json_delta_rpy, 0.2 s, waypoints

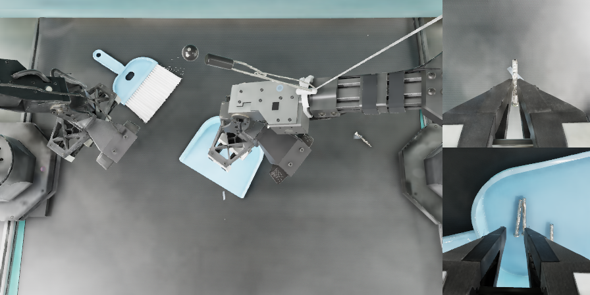R 50 -30 56, -1 -4 -100, -78 62 -2, 14. L 75 264 37, 1 -1 -100, -82 57 -1, 2. Camera -166 -7 806, 27 2 -96, 1 -100 -2

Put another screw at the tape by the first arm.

{"right": {"position": {"x": -3.5, "y": 8.1, "z": 13.3}, "rotation": {"roll": 2.3, "pitch": 0.1, "yaw": -0.5}, "grip": 0.24}, "left": {"position": {"x": -0.3, "y": 4.4, "z": -3.1}, "rotation": {"roll": 0.8, "pitch": 0.2, "yaw": 0.4}, "grip": 0.00}}
